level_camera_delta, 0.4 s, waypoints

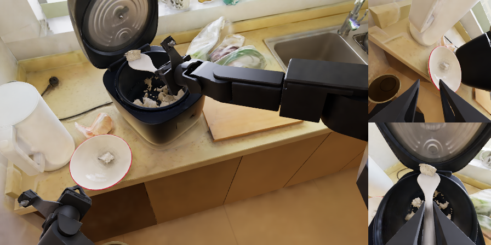R -69 549 546, -69 46 56, 64 1 77, 16. L -285 670 226, -21 62 75, 60 -53 60, 40. Camera 773, 0 83 56, 100 0 0

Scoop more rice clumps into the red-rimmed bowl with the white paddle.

R510508490503500506484 L500500500500500500501
